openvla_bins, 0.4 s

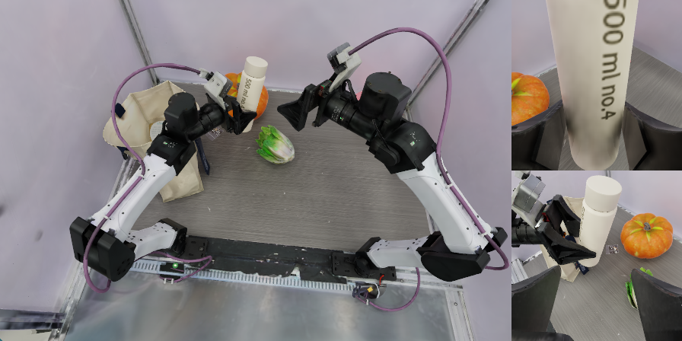R 91 -160 625, -72 -54 43, 69 -52 50, 82. L -28 -172 748, 77 -54 34, 64 63 -43, 58. Camera 929, 2 -49 -87

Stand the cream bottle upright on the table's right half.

128 128 128 128 127 128 241 143 131 128 133 137 138 52
